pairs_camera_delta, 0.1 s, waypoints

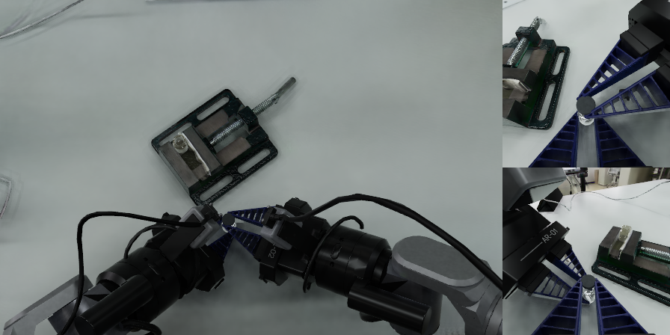R -30 78 981, -87 -26 43, 39 -89 25, 18. L -35 88 1013, 61 -40 69, 68 71 -19, 21. Camera 1012, 0 -26 -96

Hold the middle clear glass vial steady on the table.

R: position x=+0 y=+3 z=+5 rotation rx=-0.3 ry=+0.0 rz=+0.2 grip=-15 | L: position x=+0 y=+1 z=+0 rotation rx=+0.1 ry=-0.1 rz=-0.3 grip=-7
